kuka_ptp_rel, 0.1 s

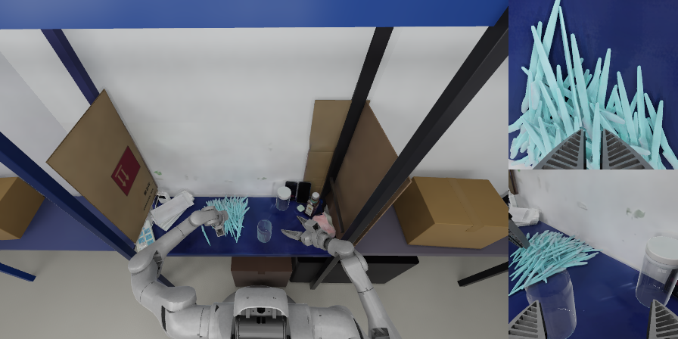R joints -75 -43 16 -134 31 -46 31, 482 -167 216, 63 57 -53, 67 -74 0, 107. L joints 7 56 61 -102 56 -26 -60, 577 216 81, 42 -4 -91, -25 96 -16, 16. Camera -74 7 1358, 63 2 -77, 2 -100 -1

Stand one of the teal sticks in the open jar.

R: GRIP(108.3)
L: PTP_REL {A1 -0.56, A2 0.26, A3 1.48, A4 -0.15, A5 0.09, A6 0.58, A7 0.54}
L: GRIP(15.2)
